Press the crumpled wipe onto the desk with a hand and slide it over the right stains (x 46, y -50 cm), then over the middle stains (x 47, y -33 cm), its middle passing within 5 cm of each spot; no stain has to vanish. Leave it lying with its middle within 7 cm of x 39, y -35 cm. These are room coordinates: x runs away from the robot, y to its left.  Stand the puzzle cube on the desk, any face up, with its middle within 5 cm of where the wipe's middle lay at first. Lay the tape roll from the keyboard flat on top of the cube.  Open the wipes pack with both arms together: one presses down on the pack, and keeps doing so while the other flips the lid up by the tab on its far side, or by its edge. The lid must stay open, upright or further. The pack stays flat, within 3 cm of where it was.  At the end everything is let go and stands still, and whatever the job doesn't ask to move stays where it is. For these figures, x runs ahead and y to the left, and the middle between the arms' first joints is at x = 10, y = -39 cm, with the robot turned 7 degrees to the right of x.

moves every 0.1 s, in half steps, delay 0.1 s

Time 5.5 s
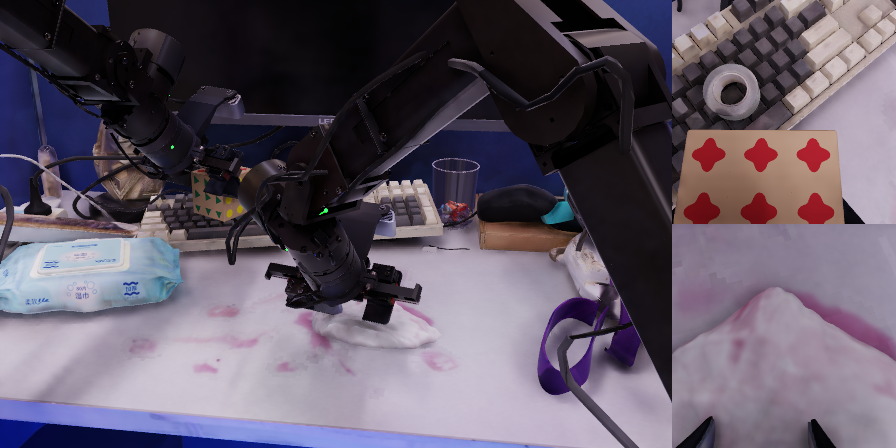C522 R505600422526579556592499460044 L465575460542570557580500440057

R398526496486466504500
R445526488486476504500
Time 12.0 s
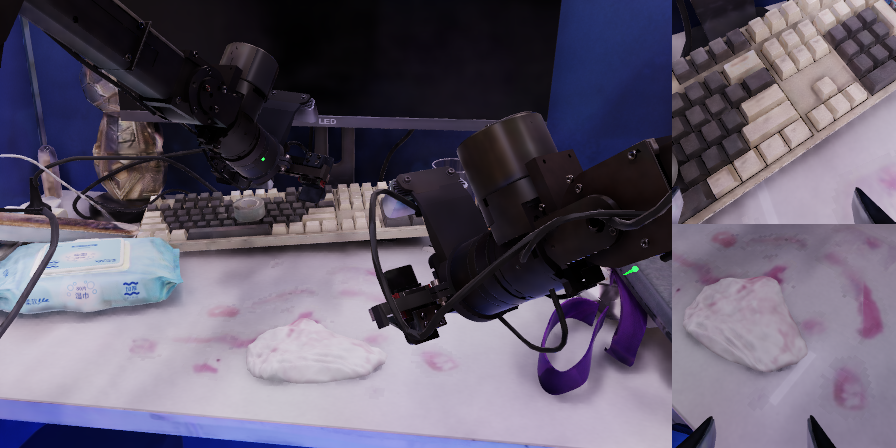C522 R517577385459563566585500552044 L486577466537563568587501451080

L401498539507478496500
L434498524505486497500
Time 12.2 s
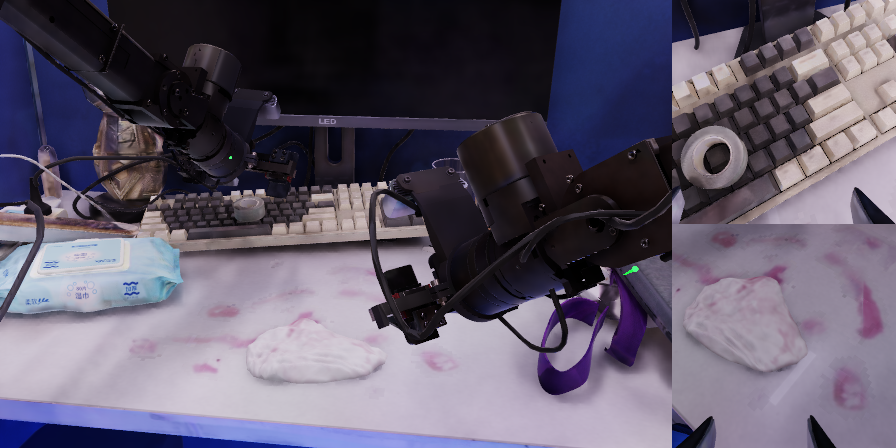C522 R517577385459563566585500552044 L474577471532561572591501459078

L460498515503492497500
L487498506
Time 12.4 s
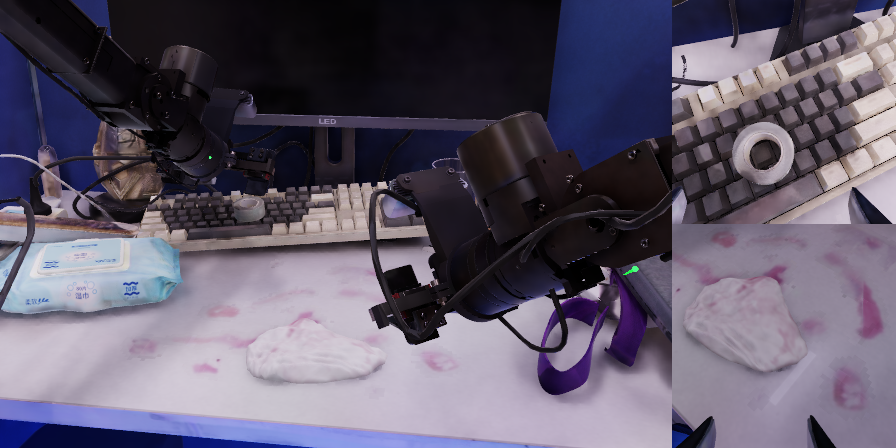C522 R517577385459563566585500552044 L468577473529560575593501463077

L496498501
hold
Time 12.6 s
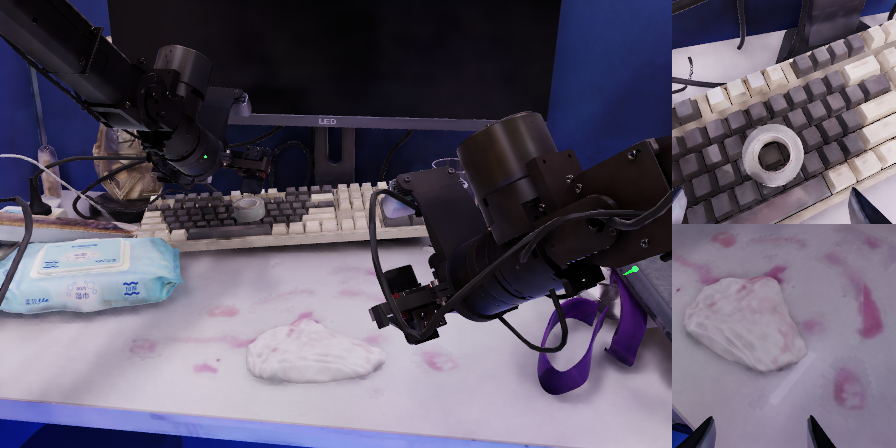C522 R517577385459563566585500552044 L467577473529559575593500464077

hold
L507518517498500501500
L514534536496500501500
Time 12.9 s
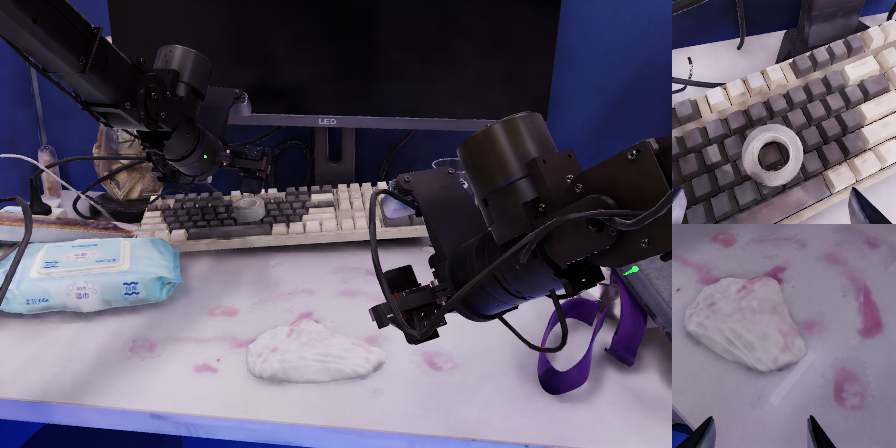C522 R517577385459563566585500552044 L467577474529559575593500463077

L515546542496500501491
L514546536497500503491
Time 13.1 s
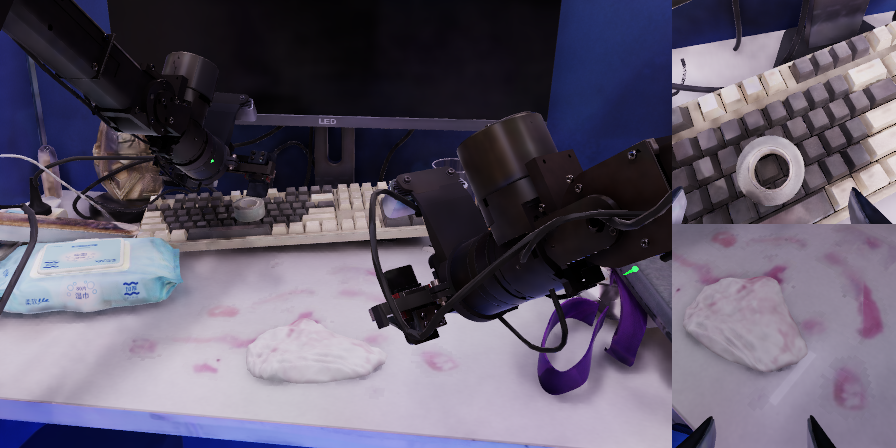C522 R517577385459563566585500552044 L469580477529560574593500463075

L510540530498500501490
L509536525500500500494
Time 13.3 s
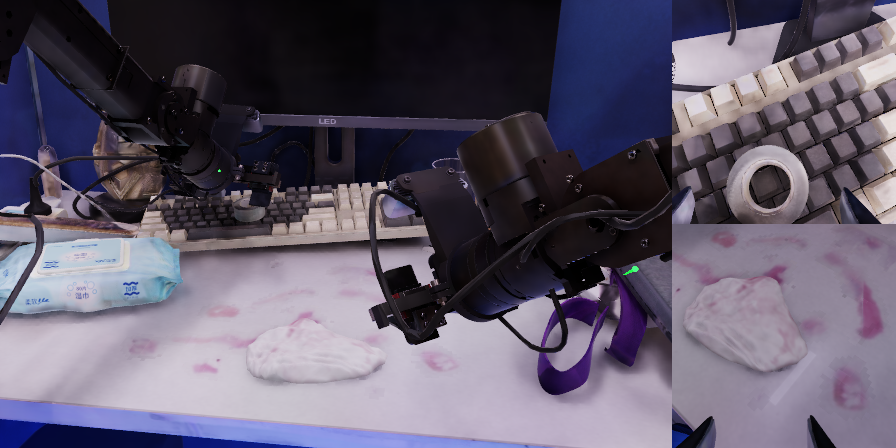C522 R517577385459563566585500552044 L470585480529561573593500463067

L504522514500500500470
L502508508500500500472
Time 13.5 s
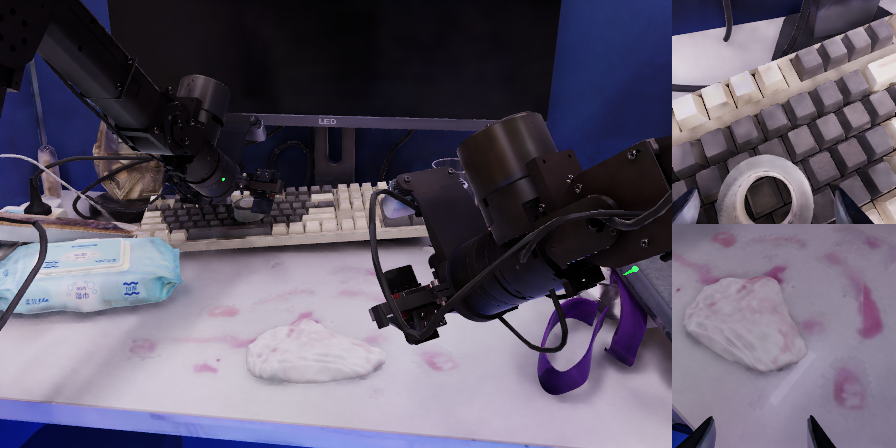C522 R517577385459563566585500552044 L471588482529562573593500463057

L502500506502500499485
L501504502500500500493
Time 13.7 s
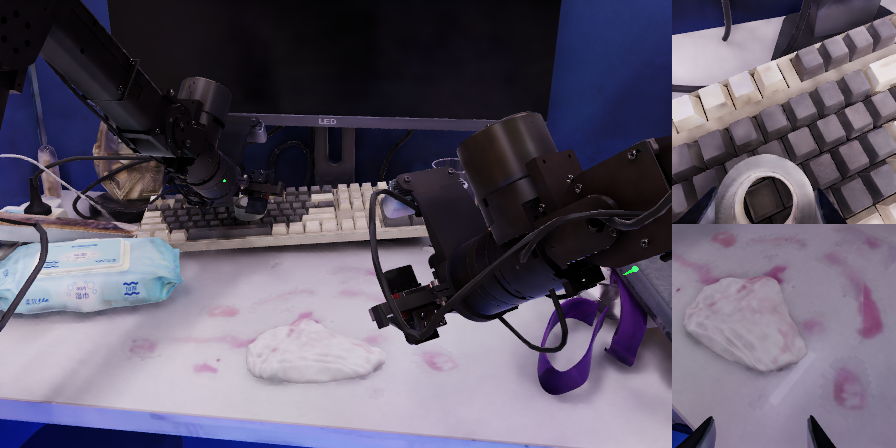C522 R517577385459563566585500552044 L471588483529561573593500463044

L501506502500500500492
L500508500500500500492
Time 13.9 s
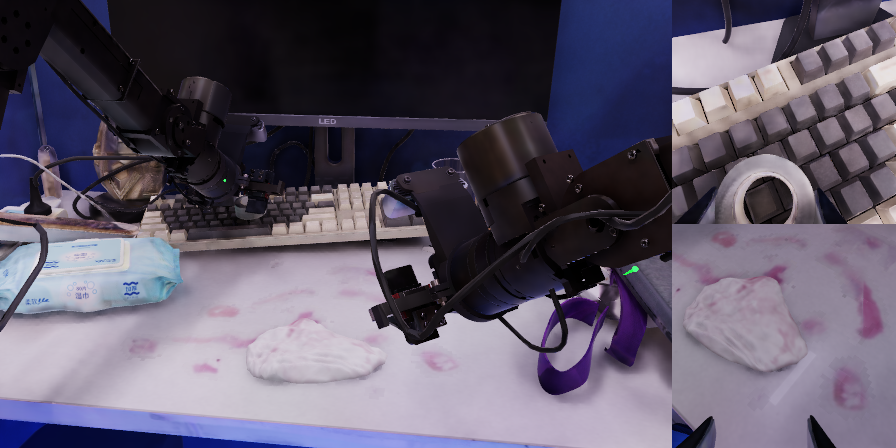C522 R517577385459563566585500552044 L471588483529561574593500463044

L499480496499504502490
L499454488499508502490
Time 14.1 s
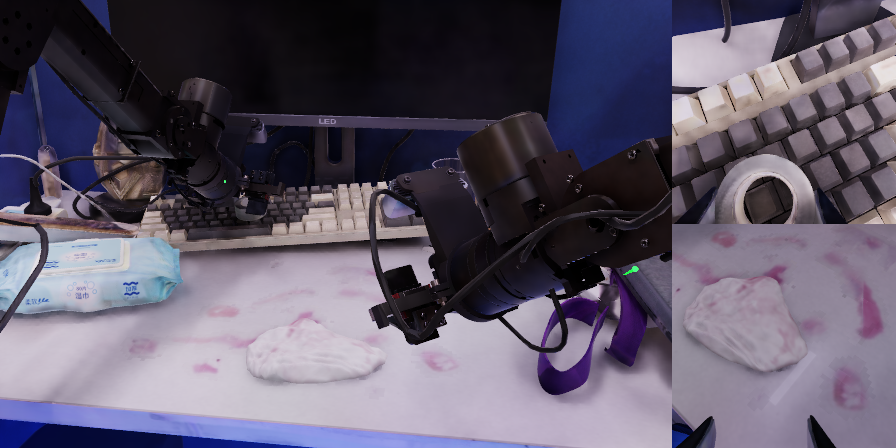C522 R517577385459563566585500552044 L471588483529561573593500463044

L525436471497516503490
L555430459497522503490
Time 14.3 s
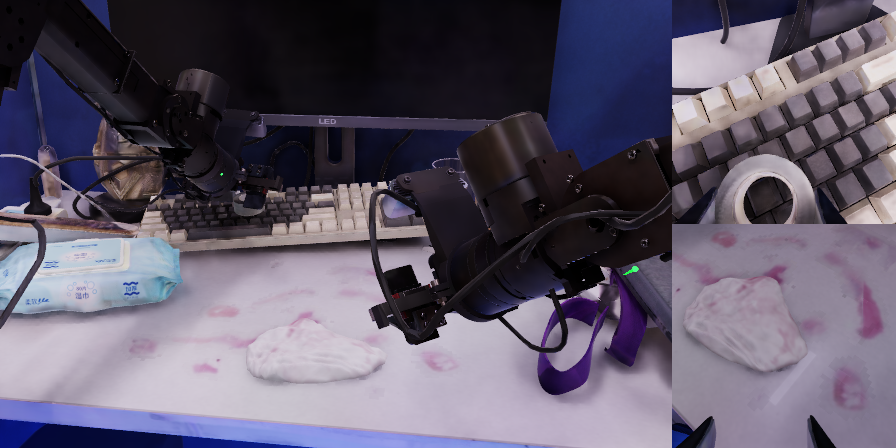C522 R517577385459563566585500552044 L471584481531562572592500460044

L594464440495526503490
L614492431493526504490
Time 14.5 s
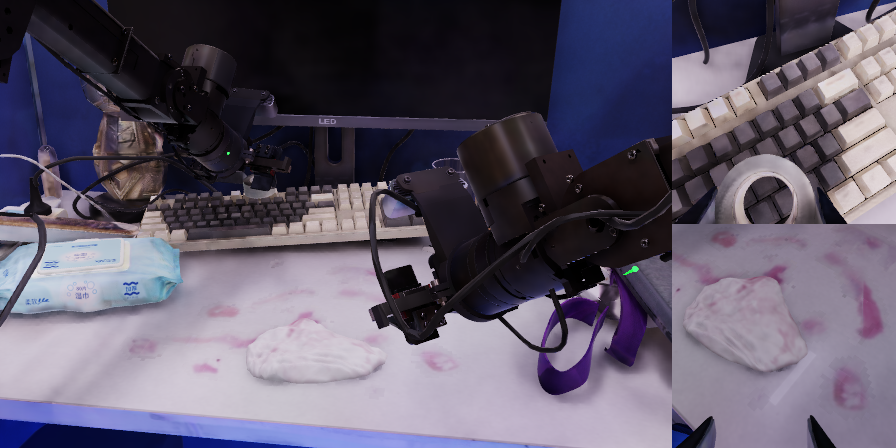C522 R517577385459563566585500552044 L478578478536563569589501454044

L620506429493524504490
L617504436495522503490
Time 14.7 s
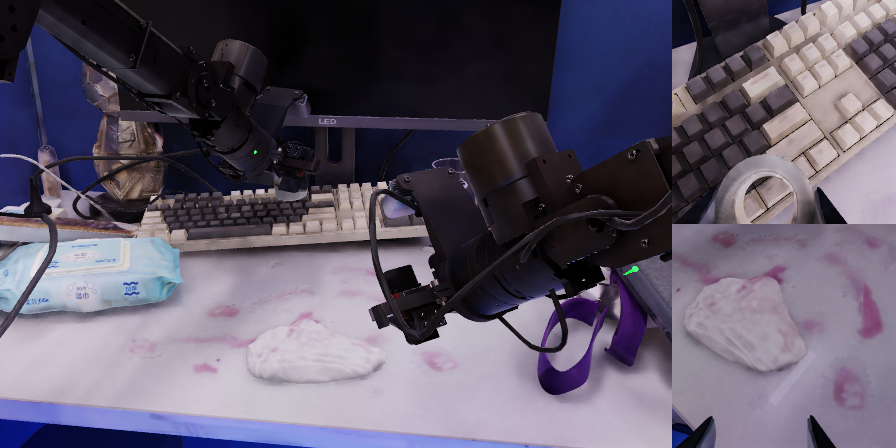C522 R517577385459563566585500552044 L490577470542564564583500445044

L612506439495520505490
L612508437493520506490
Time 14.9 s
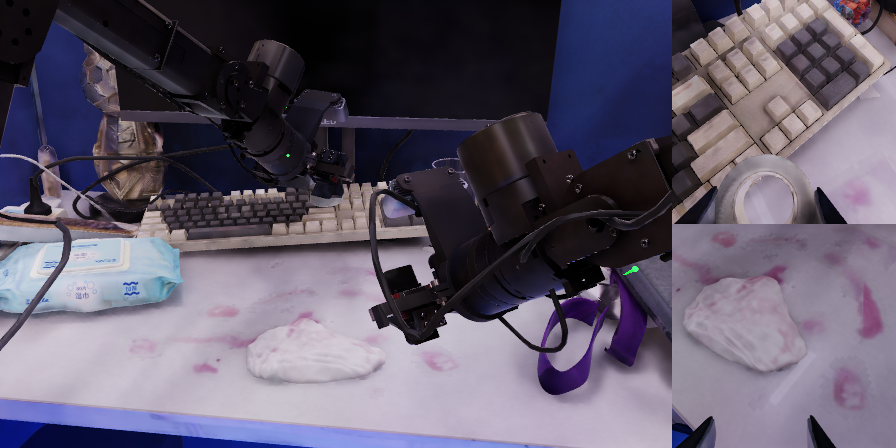C522 R517577385459563566585500552044 L502577464547565560578501438044

L614508437493518506490
L613508435493518506490
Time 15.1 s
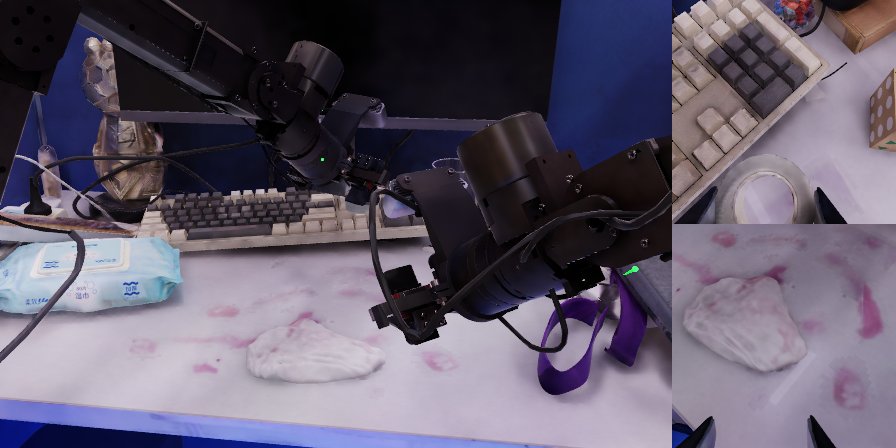C522 R517577385459563566585500552044 L513578458550567555573501432044

L602508440495518505490
L591508447495516505490
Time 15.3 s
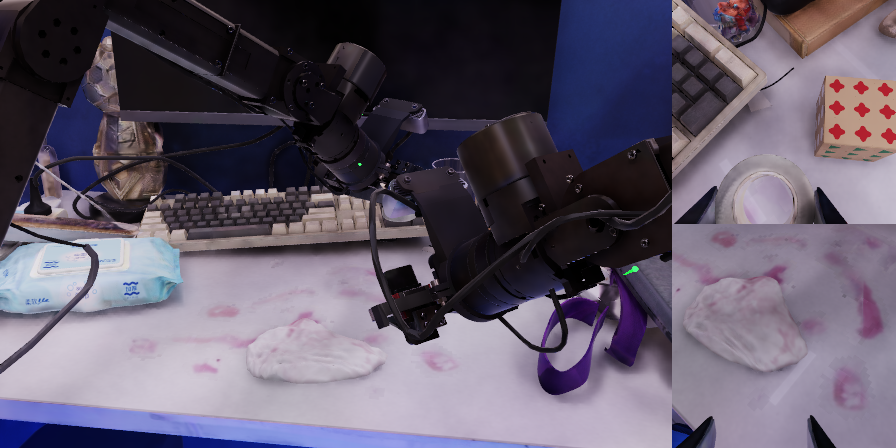C522 R517577385459563566585500552044 L525578452553568550568501427044

L559506466495510503490
L534506479497504503490
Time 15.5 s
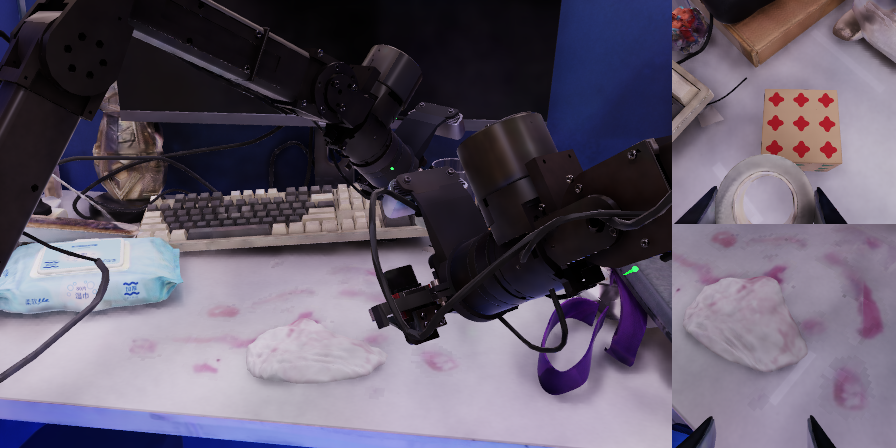C522 R517577385459563566585500552044 L534578447556569546564500423044

L511504493
hold
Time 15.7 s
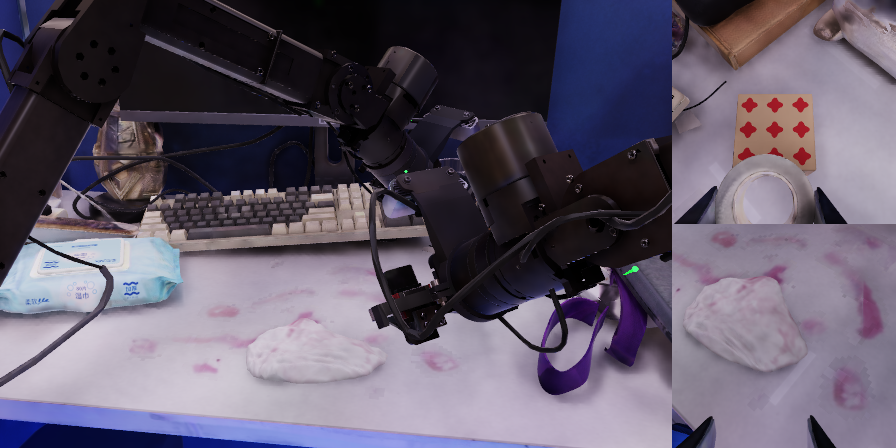C522 R517577385459563566585500552044 L536579446556569545562500422044

hold
hold
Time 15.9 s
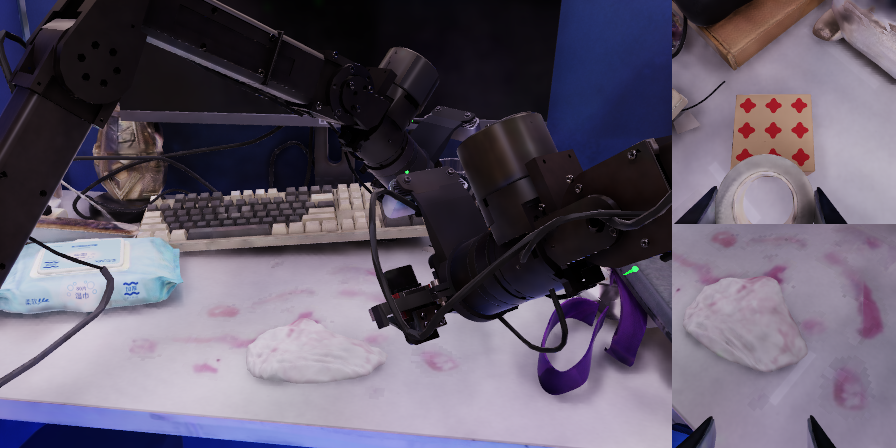C522 R517577385459563566585500552044 L536579446556570545562500422044

L518504514
L539508529
L544516534
